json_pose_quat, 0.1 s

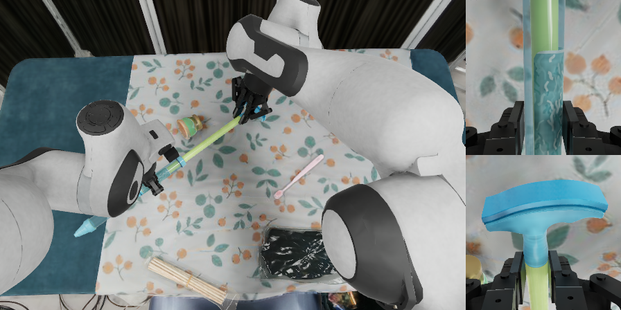R 624 -20 99, -29 34 -90, -77 -63 1, 17. L 444 200 95, 0 0 -100, -78 -63 0, 25. Camera 211 0 863, 37 0 -93, 1 -100 0
{"right": {"position": [0.624, -0.020, 0.099], "rotation": [0.095, -0.879, 0.418, 0.208], "gripper": 0.017}, "left": {"position": [0.444, 0.200, 0.095], "rotation": [0.001, 0.902, -0.431, -0.001], "gripper": 0.025}}

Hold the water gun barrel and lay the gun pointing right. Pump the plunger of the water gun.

{"right": {"position": [0.600, 0.007, 0.099], "rotation": [0.095, -0.879, 0.420, 0.207], "gripper": 0.000}, "left": {"rotation": [0.000, 0.902, -0.432, -0.001], "gripper": 0.000}}
